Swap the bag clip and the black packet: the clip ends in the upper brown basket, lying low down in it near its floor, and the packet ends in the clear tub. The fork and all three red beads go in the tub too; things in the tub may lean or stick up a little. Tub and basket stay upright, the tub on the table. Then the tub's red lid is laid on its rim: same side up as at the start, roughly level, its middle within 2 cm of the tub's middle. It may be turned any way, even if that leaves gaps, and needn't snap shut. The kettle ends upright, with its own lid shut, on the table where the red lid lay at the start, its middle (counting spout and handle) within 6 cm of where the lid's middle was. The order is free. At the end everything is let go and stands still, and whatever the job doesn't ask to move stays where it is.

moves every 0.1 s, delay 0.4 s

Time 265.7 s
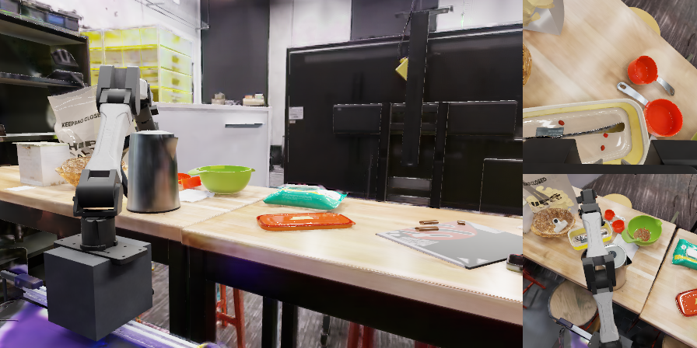C508 R409531560508584554597481515020

R536507469492516508505
R533504468493516509505
R532504468494515509506
R532505468494515509500
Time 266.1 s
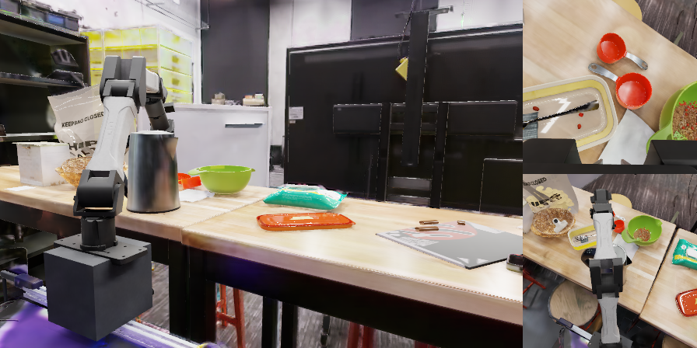C508 R423530552513587548599485500020

R532508467494515509500
R531509467494515509500
R530509467495514509500
R529509468495514509500
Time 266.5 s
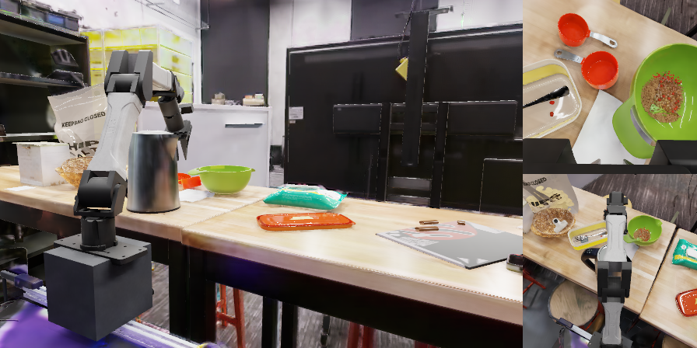C508 R436529545516589543598490485025

R529508468496514509505
R529508469496514509505
R528509467496514510505
R527509467496514509500
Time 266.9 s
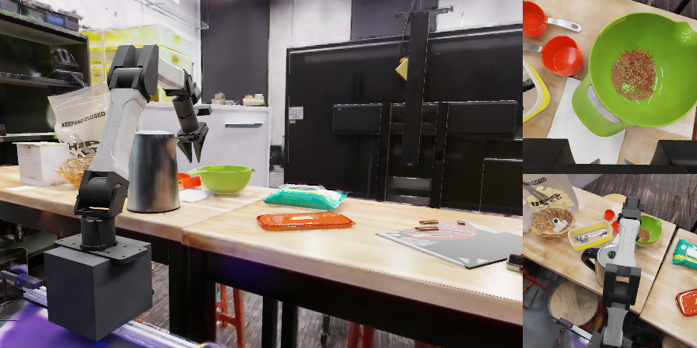C508 R449530535517591537595495469026

R526510466496513509500
R525509466497513509500
R524509466497513509500
R524509466497513509500
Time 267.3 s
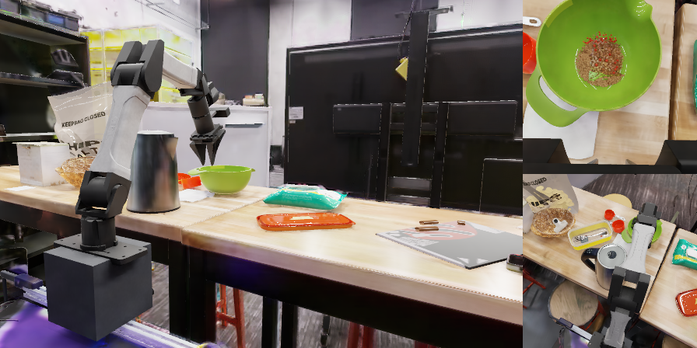C508 R460531527518593533590498457031

R523510466498513509505
R523510465498512509505
R522510465498512509500
R523509467499512509500
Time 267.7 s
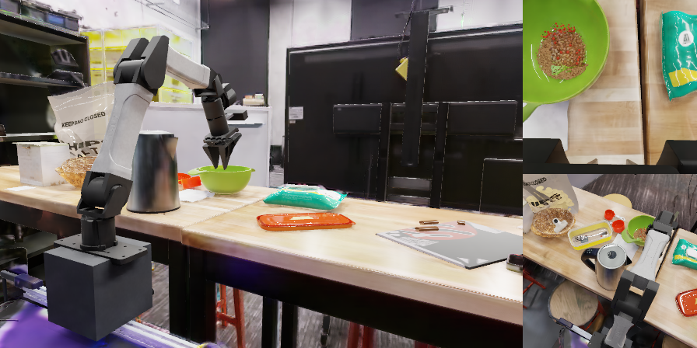C508 R471533518518594529583501445032

R523509467498512509500
R522510467498512509500
R521511466498511509500
R521512466498511509500
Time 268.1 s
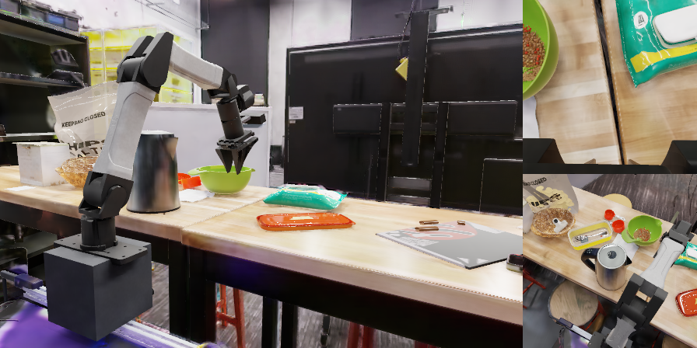C508 R483534506517595526573505432036

R521514466498511510500
R521515466497511510500
R521517467497510510500
R523518468497510510500
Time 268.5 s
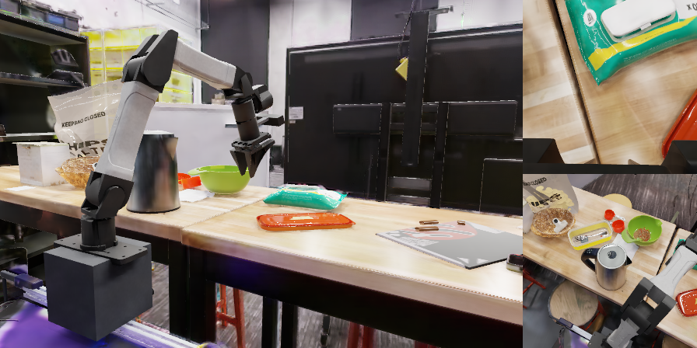C508 R492535497518595525564508424036

R525519470498510511500
R526519470498510511500
R525519470498509511500
R524519470498509510500
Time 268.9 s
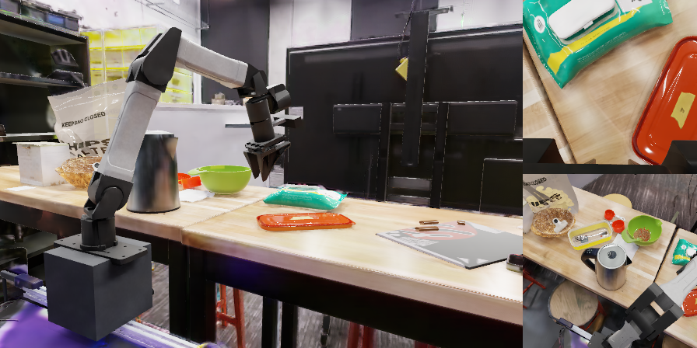C508 R501535486518596522553510416036

R523519470498509511500
R523520470499509511500
R524520469499510511500
R523520469499510511500
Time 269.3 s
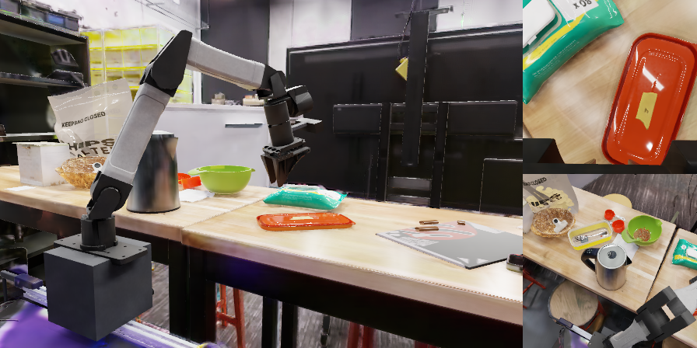C508 R512537476517597519541511409036

R522522469499510512500
R519523472499510512500
R509522480500507511500
R502528486500505511500
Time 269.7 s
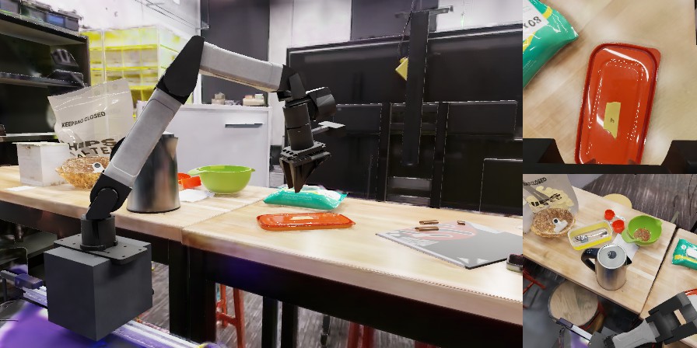C508 R522538466516597517529512405036

R498531492500503511500
R499532496501503510500
R499533497501502509500
R498531498501502507500
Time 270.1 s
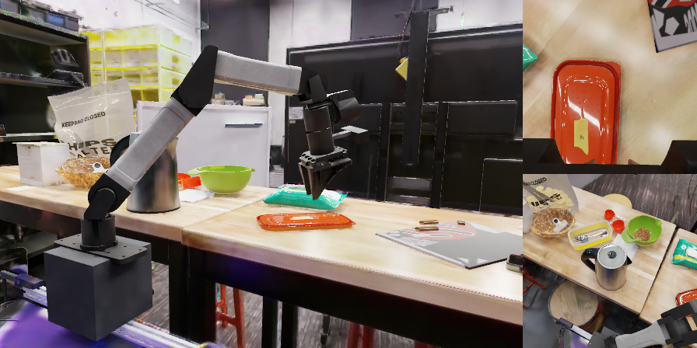C508 R531540457515598515519512403036

R498530499501502506500
R498530500501501506500
R499528501501501505500
R501527501501501504500
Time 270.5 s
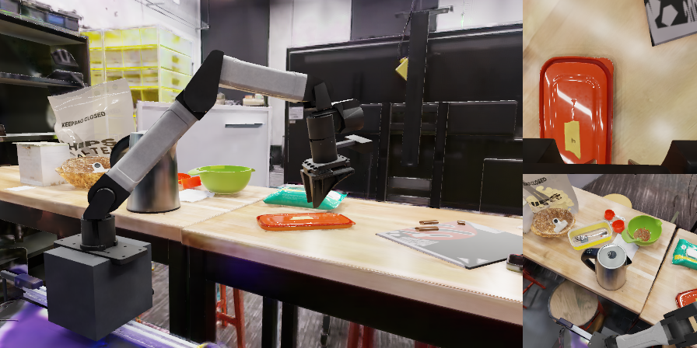C508 R532545455511598514517512402036

R500530501501502505500
R500530501501502505500
R500528501501501504500
R500527500501501505500
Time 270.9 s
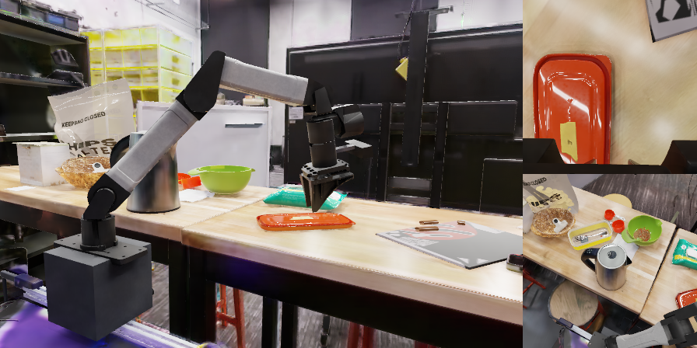C508 R531547455510598514517512402036

R499524500501501505500
R500522501501502504500
R500522501501502505500
R499522500501501505500
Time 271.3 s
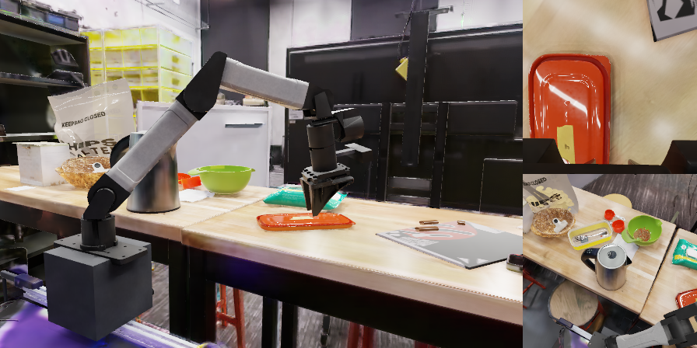C508 R531549455511598514517512402036

R498519500501501505500
R499512500501501503500
R500504500
hold
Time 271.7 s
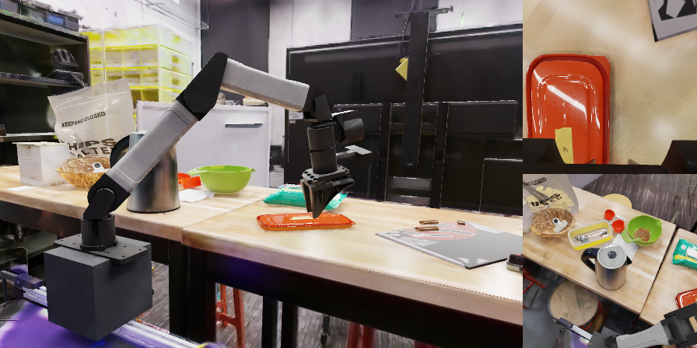C508 R531551455510598514517512402036

hold
hold
hold
hold
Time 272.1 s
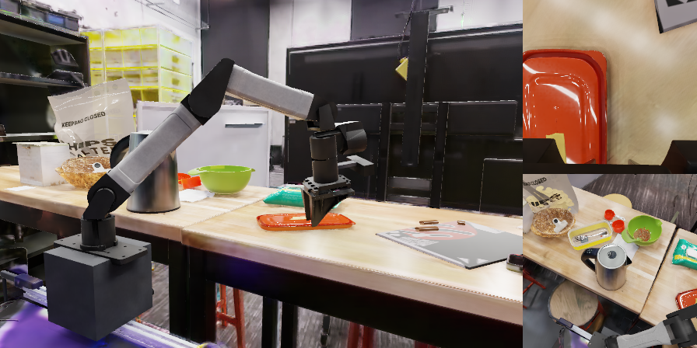C508 R531555455507599515516514402036

R499499500500500500495
R500499500500500500495
R500499500500500500495
R500498500500500500495
R500498500500500500495
R500498500500500500495
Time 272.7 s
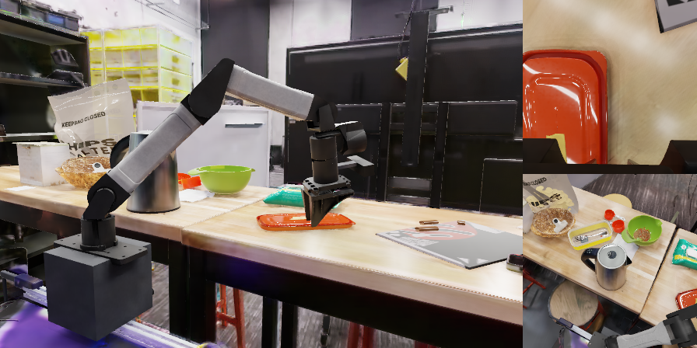C508 R531556455506599515516514402031

hold
hold
hold
hold
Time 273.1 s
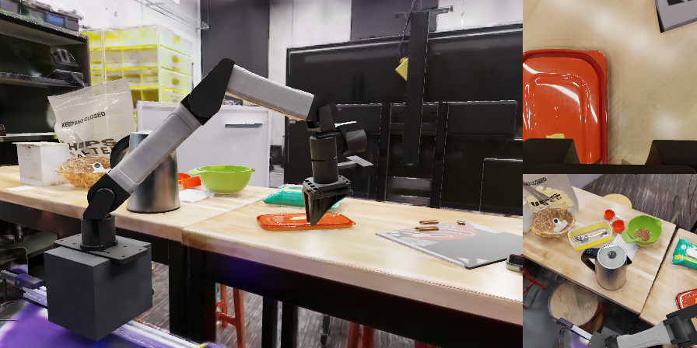C508 R531556455506599515516514402023

hold
hold
R500502500
R499505500500500501500
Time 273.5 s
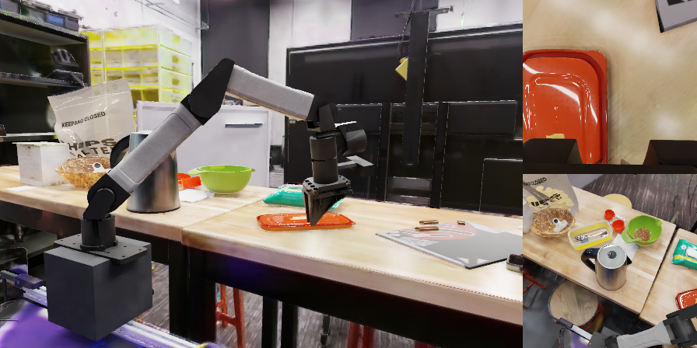C508 R531556455506599515516514402019

R499508500499500502500
R498510499
R498511499
R497512499499500503500
R497515499499500504500
R497515499499500504500
R497512499499500503500
R498507500
R499504500
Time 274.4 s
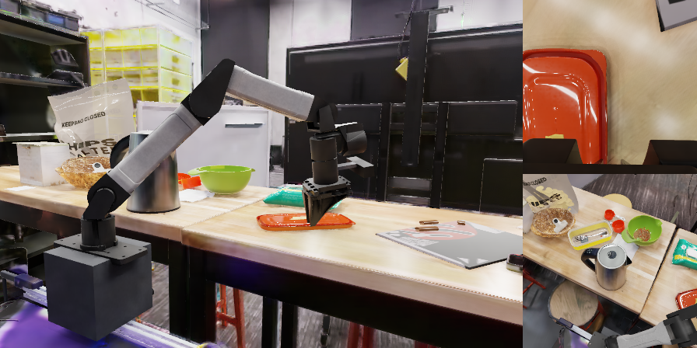C508 R531556455506599515515514402019

R499504500
R499504500
R499504500
R499504500
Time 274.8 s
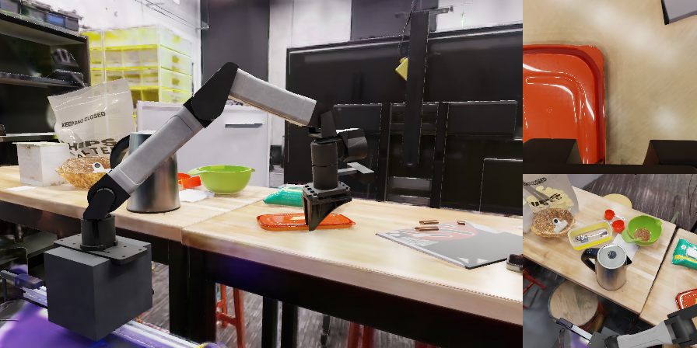C508 R530559455504599514515514402019

R499504500
R499503500
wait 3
R500501500500500500481
R500501500500500500481
R500501500500500500493
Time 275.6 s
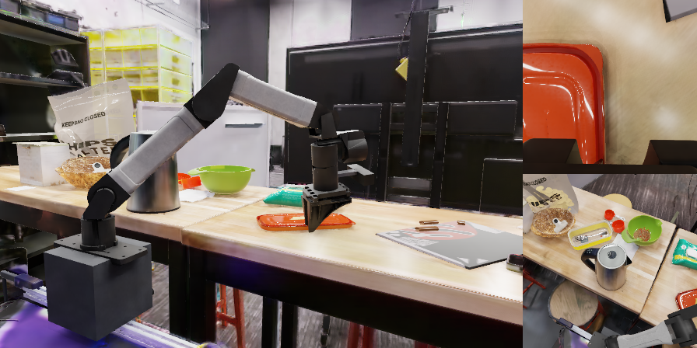C508 R530560455503599514515514402019

hold
hold
hold
R500493499
